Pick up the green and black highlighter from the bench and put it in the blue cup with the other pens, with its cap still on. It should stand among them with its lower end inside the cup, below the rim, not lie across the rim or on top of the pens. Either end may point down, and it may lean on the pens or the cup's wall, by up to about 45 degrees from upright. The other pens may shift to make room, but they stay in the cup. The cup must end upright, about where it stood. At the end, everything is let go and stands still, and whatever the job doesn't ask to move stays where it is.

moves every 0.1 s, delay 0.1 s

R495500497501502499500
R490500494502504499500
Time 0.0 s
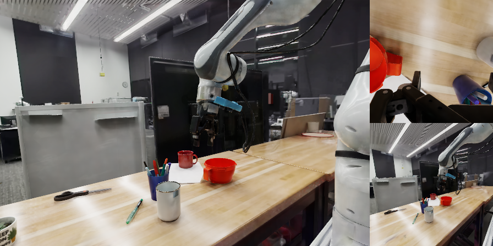C506 R516542410488598488438483424088e597431335

R478501487505509498491
R469501481507513497491
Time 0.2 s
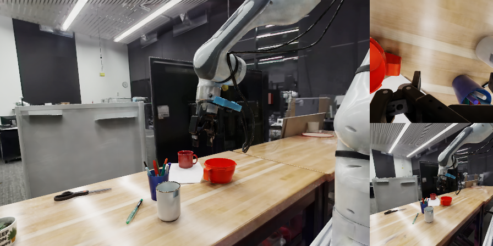C506 R514542409488599489435484426086e597431334

R462503476509516496485
R460504475510517496492
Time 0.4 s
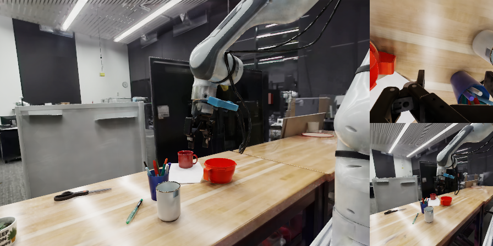C506 R508542405489599493430487430077e596431333

R463505478510517496494
R464506479510517497492
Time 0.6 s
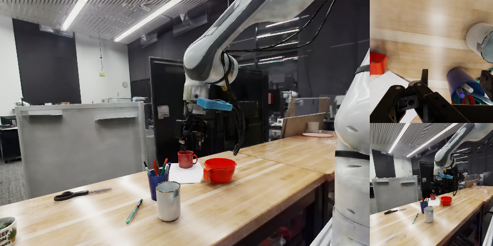C506 R502542401491600499424492435071e594431332

R463506480510518498492
R463506482509518498494
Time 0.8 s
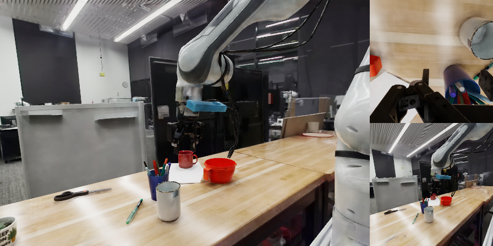C506 R497544397492600505419497442062e592431332

R461507482510518499491
R459507483510518499491
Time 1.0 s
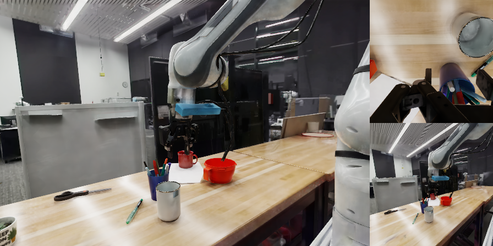C506 R492545393494599510414500449060e590431332

R459508485510518500494
R458511484509518500492
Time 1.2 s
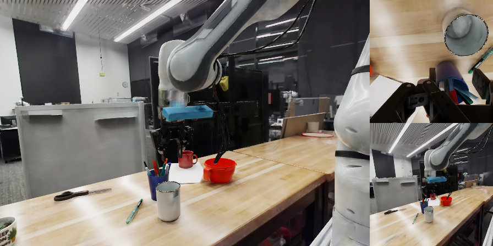C506 R486546389496599516410503456053e587431332

R457513485509518501491
R457514485509517501494
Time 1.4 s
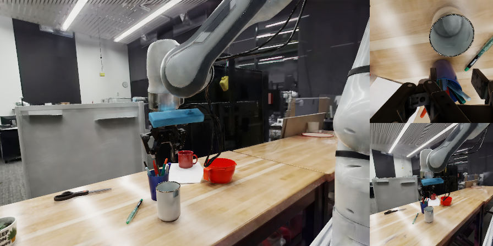C506 R481547386498598521407505464045e583432334

R457517485509518502494
R457520485509518502493
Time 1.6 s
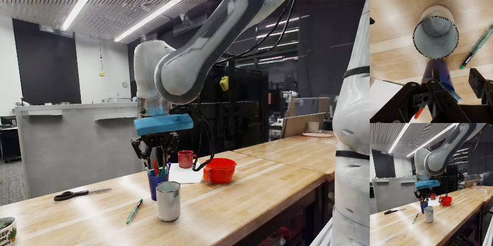C506 R475550383498596527404506472045e578432337

R460521486509518502493
R462526487509518502500
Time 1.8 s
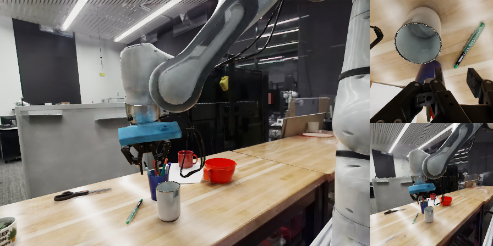C506 R470553380499595532402506480038e573433341

R464530487509518502500
R468529488508517502500
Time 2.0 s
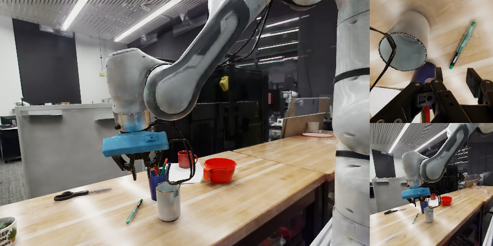C506 R465557378500593537401505489038e567435346

R473530490508515501500
R477528493507513501500
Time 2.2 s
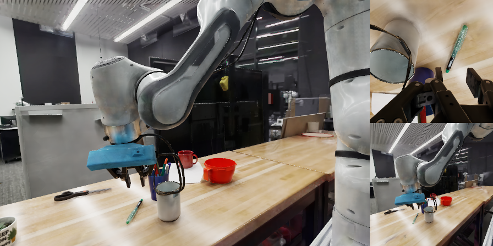C506 R462561376502592540400504496038e562438350

R481525497507512501500
R486519500506509501500
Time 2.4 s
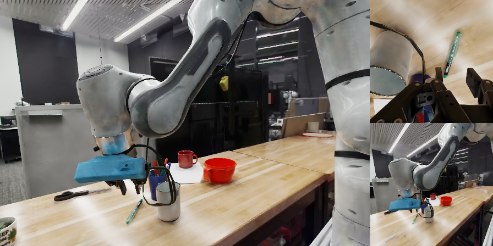C506 R459565374504590542400503502038e557441352

R489515502505508501500
R492512504505507501500
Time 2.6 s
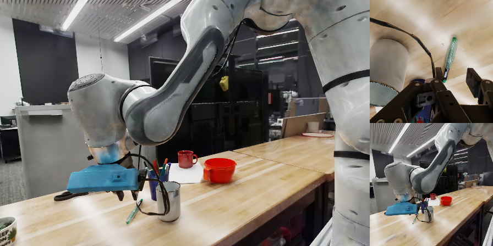C506 R458569374505590544400503505038e554443354

R494509504505506501500
R494508504505505501500
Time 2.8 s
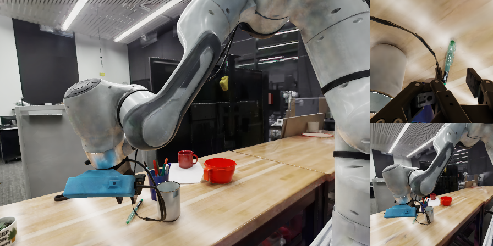C506 R457570374505589545400502508038e552444355

R495508503505505500500
R495508504505504500500
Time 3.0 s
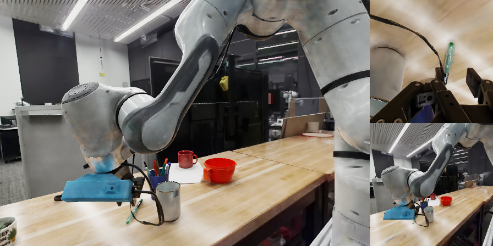C506 R457572374505589546400501510038e551445355

R496508504504504500500
R496506504504504500500
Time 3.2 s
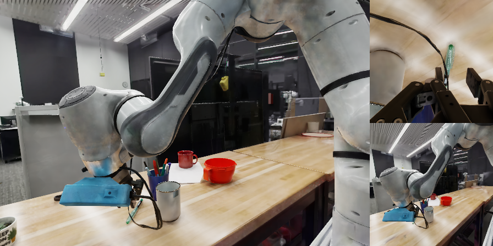C506 R457573373506588547401501511038e549446355

R497503504503503500500
R497500504503502500500
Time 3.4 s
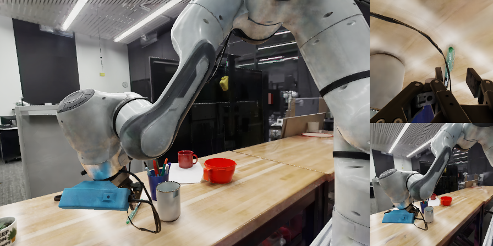C506 R457574373506588547401500513038e548446355

R497498505
R497498505
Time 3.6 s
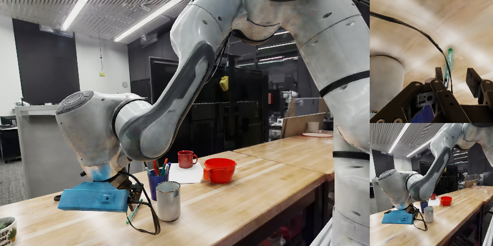C506 R456574373506588547401500513038e548446356

R498498505
R498499503
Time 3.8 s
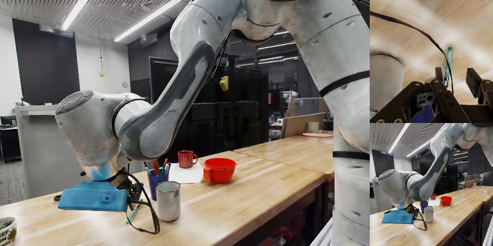C506 R456574374507587548401500513038e548447355

R499500502
hold
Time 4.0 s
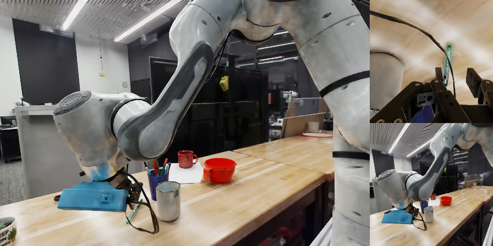C506 R456574374507587549401500514038e548447355

hold
hold
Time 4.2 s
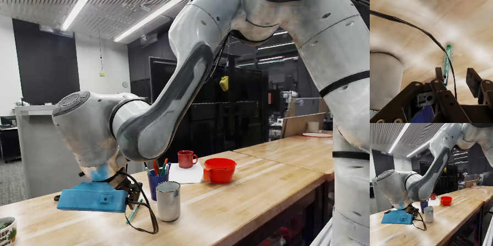C506 R456574375507587549401500514038e547447355

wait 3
R500502501
R501504502500499500500
R501506503
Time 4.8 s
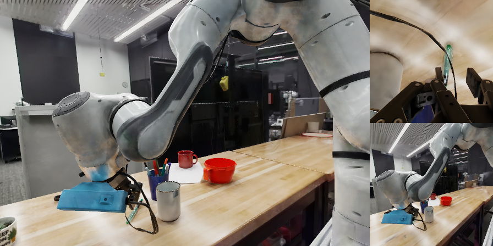C506 R456574375507586550401500514038e547447356

R501508504499498500500
R501509504
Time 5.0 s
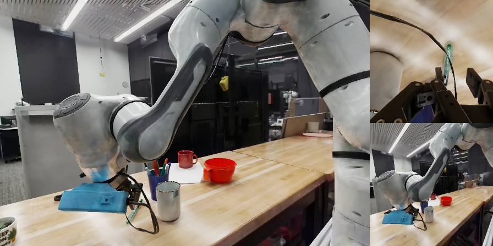C506 R456575376507586550401501513038e547447356

R501509503499498501500
R500510502499497501500
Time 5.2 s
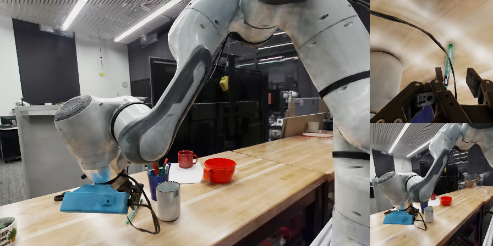C506 R457576377508586551401501513038e546448356

R500510502498497501500
R500510501498497502500
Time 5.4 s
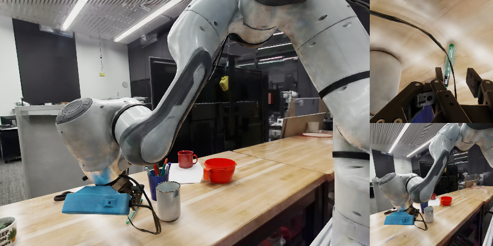C506 R456577377508586551401502512038e546448357

R500511501498497502500
R501511500498497502500
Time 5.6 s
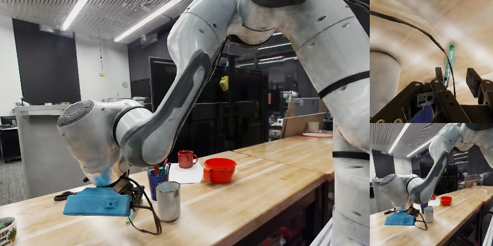C506 R456578378507586551401501511038e546449357

R502511499498497501500
R502511499498497501500
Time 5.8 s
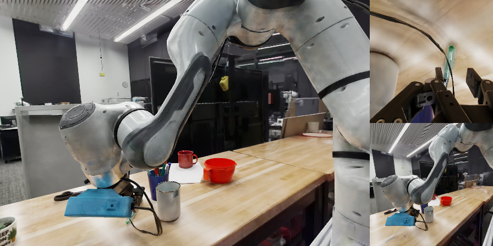C506 R456579378506586551401502510038e545449358

R502512498498497502500
R502511498498498502500
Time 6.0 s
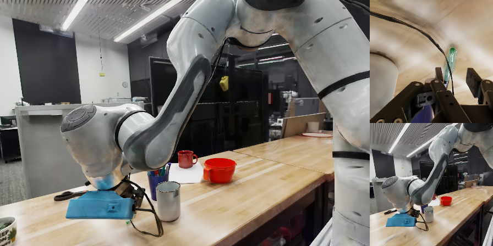C506 R456580379506586551400502509038e545450358

R502511497498498502500
R502511496498499502500
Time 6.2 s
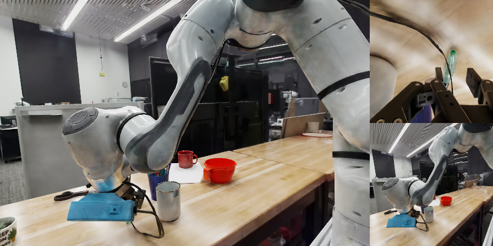C506 R456582379506586551400502509038e544450358

R501510496498499502500
R501510496498499501500
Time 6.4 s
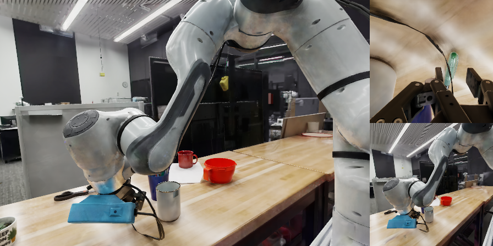C506 R456583379506586551400501509038e544451358

R501509496497499501495
R500509496497499502495
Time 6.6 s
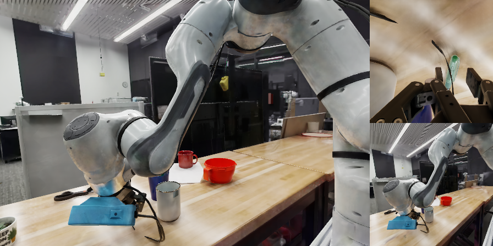C506 R457584379506586551400502509036e543451359

R499509497498499502500
R499509497
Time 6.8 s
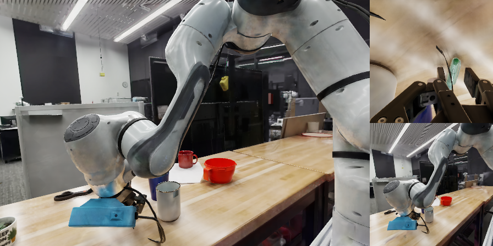C506 R457585379506586551400502509033e543451359

R499509497
R499509496498499502500
